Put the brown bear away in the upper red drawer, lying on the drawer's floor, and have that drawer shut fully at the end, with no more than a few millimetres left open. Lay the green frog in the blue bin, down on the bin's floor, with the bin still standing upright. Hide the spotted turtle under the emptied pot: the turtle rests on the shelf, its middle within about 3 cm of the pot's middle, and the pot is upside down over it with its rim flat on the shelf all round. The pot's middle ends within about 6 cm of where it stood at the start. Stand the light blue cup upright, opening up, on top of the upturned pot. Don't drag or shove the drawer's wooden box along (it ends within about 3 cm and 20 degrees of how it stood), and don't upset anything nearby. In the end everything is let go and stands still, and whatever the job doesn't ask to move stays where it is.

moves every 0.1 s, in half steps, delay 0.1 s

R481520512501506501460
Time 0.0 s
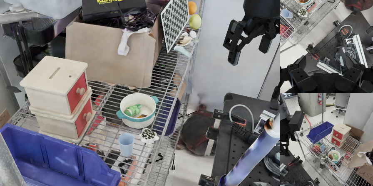C542 R559591382501600501588498548085

R463540525504512504460
R444562537504520507460
R441570540504522507471
R427588547505526509487
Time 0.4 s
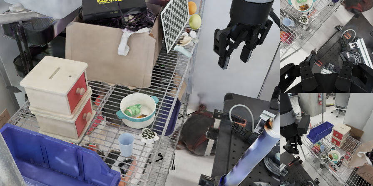C542 R550600388497600504592501539044

R417600554507530510500
R409608558505532512500
R411608559505532512500
R412608558507532510500
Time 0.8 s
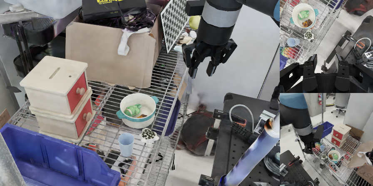C542 R534617399491599510598507521040

R412608558507532510500
R412608558507532510500
R411608559507532510500
R411608559507532510500
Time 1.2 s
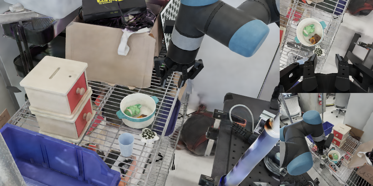C542 R519634409487598516599513503040

R412608558507532510500
R417606557507530510500
R419604554507528510500
R440582541504520507500
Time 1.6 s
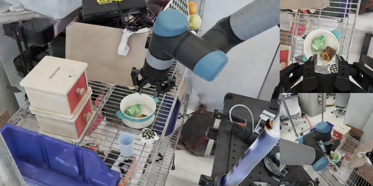C542 R501655422483596524596521482040

R459562526501514504500
R482530510501506501500
R494516503
R502504496
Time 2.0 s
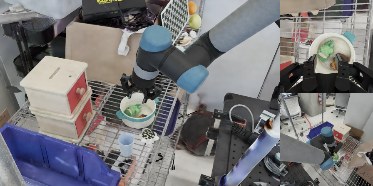C542 R496662426482595527594524477040

R502504496
R502504496
R503504497
R503504497
R501504499
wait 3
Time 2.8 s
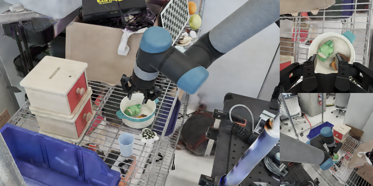C542 R496663425483595527594524477040

hold
R500518503500502500500
R498534507500506500500
R496556514499506499500
R493562519500506500500
R492558518
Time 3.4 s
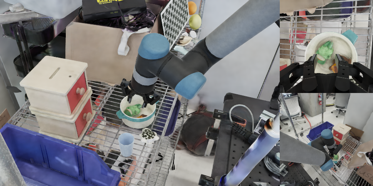C542 R495672427484595527594523474040

R492546515
R494536514
R494532517
R495520513
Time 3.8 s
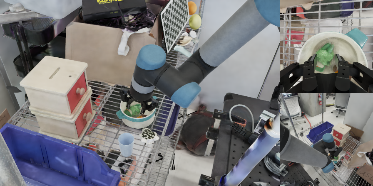C542 R494679428484595527593523473040

R497510508
R504504504495502494500
R510506502488504487500
R513506499484504482500
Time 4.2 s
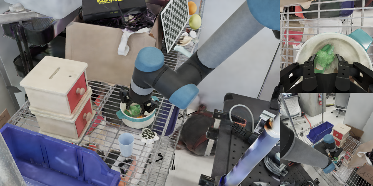C542 R494681429486596526594521472040

R513504499485504484500
R508502500491504490500
R503498503496502496500
R500498503500502500460
